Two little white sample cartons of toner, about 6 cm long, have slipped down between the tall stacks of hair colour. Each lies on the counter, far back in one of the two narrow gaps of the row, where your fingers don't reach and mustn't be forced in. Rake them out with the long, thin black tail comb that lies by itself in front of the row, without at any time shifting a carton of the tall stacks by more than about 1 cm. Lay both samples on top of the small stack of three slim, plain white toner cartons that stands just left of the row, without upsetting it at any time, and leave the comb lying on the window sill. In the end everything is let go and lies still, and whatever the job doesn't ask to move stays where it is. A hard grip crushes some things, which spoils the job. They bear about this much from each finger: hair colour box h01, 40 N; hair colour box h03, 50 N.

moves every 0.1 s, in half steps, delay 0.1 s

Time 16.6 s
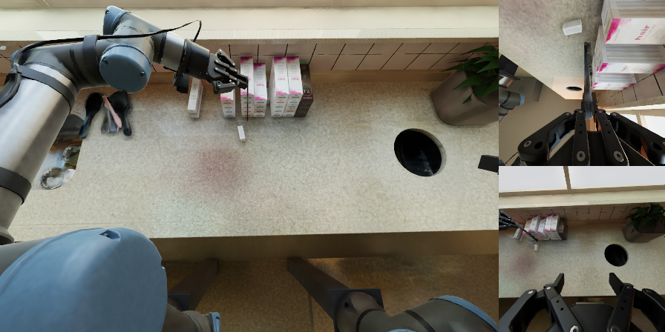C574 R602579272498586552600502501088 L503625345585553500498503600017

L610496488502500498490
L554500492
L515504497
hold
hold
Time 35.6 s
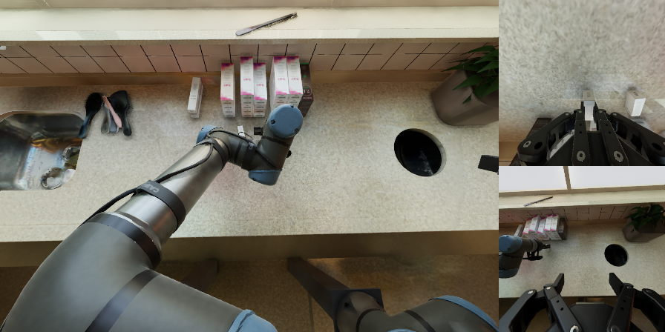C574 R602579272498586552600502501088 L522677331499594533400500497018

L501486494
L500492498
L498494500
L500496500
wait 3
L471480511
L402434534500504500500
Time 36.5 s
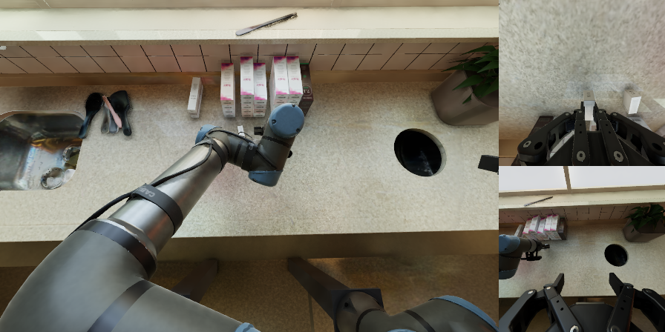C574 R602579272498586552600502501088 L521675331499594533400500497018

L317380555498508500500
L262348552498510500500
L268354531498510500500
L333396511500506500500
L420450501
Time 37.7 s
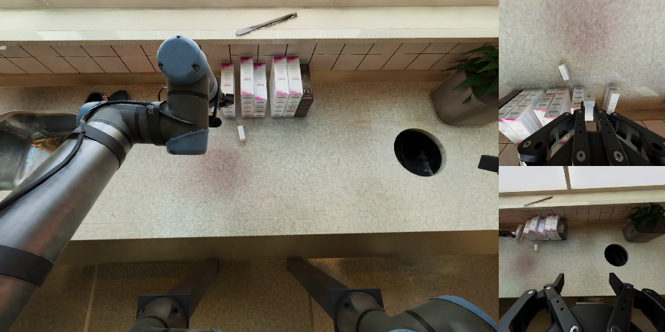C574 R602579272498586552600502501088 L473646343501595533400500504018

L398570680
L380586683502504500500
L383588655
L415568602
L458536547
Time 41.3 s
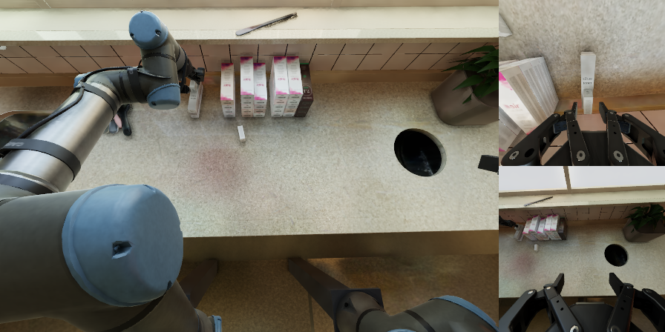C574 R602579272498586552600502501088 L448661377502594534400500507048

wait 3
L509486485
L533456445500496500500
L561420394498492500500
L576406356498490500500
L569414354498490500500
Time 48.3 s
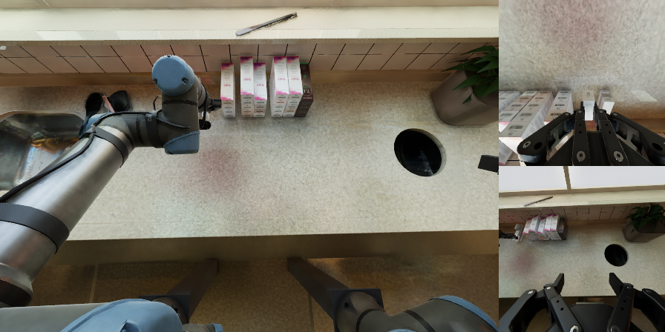C574 R602579272498586552600502501088 L463660345499595532400500498019

hold
hold
L470506539500506500500
L406520610502514498500
L376526639504518499500
L414522589502512500500
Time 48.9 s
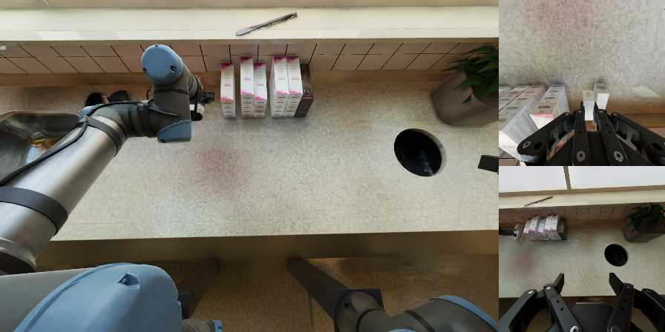C574 R602579272498586552600502501088 L454661357501594533400500503019

L473510525
L500504500
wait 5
L500504500
L500506500
L500510500
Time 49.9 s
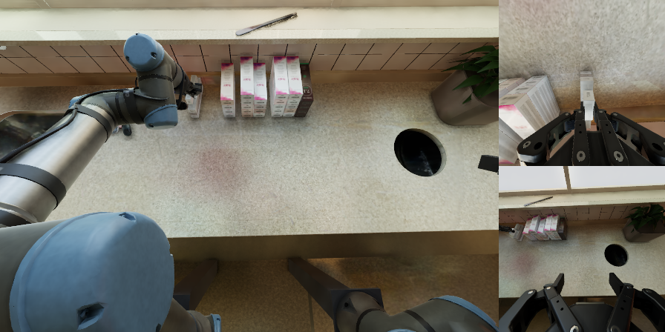C574 R602579272498586552600502501088 L447664364502594534400500507019

L502514498
L502516498
L502516498
L500512500
L500510498
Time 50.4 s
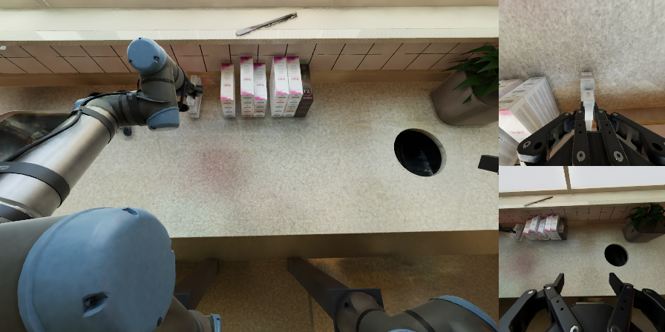C574 R602579272498586552600502501088 L447666364502594534400500507019

L498506498500498500529
L498504498500498500529
L500502500500500500528
L500502500500500500515
L500498498500500500526
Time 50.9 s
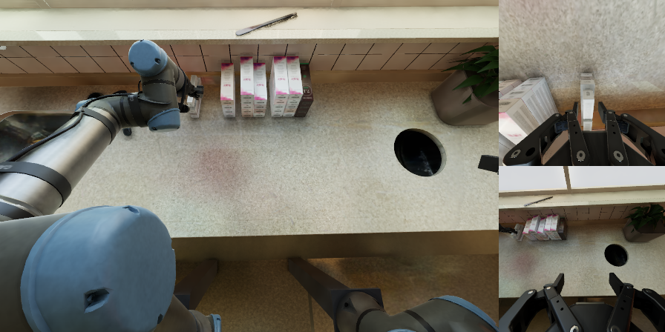C574 R602579272498586552600502501088 L447667364502594534400500507046

L499494496500500498523
L500484490500500500522
L498476487500500500509
L499472485
L499474485
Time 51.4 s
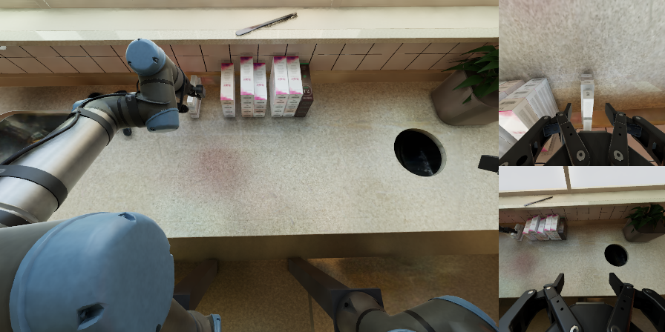C574 R602579272498586552600502501088 L447665362502594534400500506070

L498478487
L498484491
L499492496
L498496498
hold
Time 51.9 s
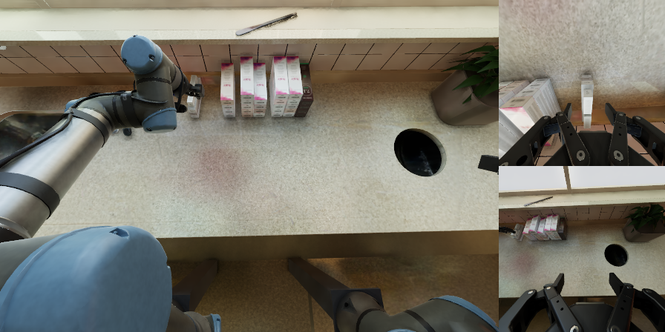C574 R602579272498586552600502501088 L447662360502594534400500506070

L498496500
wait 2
L476480475
L430442417
L394412362
L406422366
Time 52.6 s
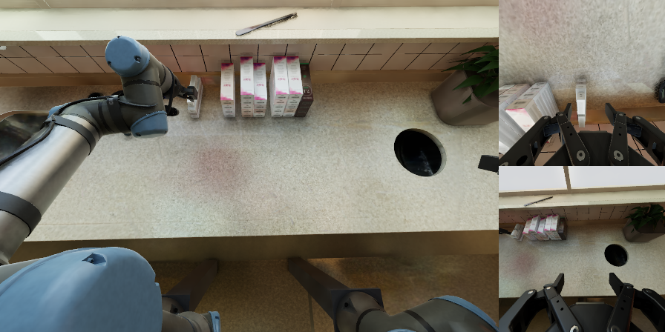C574 R602579272498586552600502501088 L437653348502594534400500506070

L451460425
L488490479
hold
hold
hold
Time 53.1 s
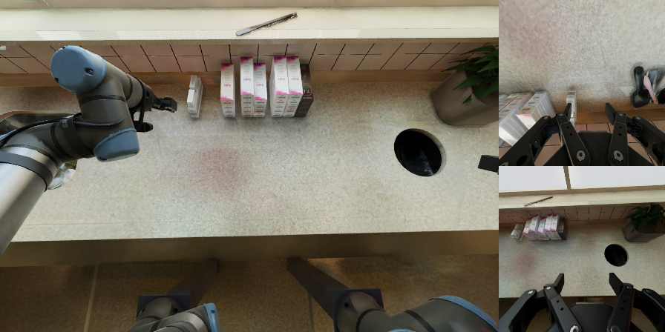C574 R602579272498586552600502501088 L431648338502594534400500506070

hold
hold
hold
hold
hold
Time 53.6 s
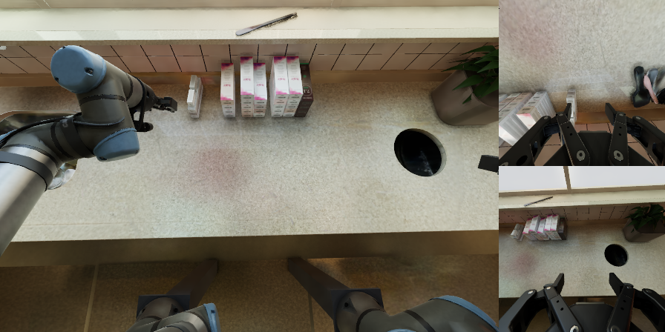C574 R602579272498586552600502501088 L431648339502594534400500506070

hold
hold
hold
hold
hold
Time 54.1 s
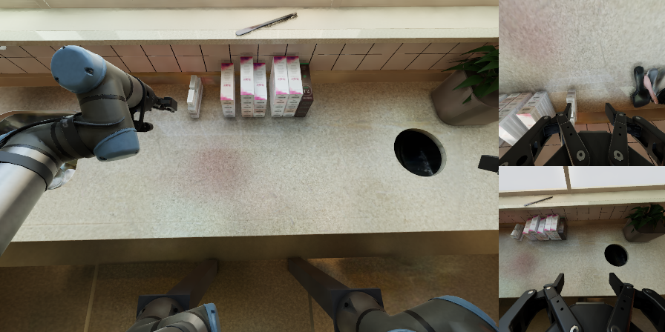C574 R602579272498586552600502501088 L431648339502594534400500506070

done
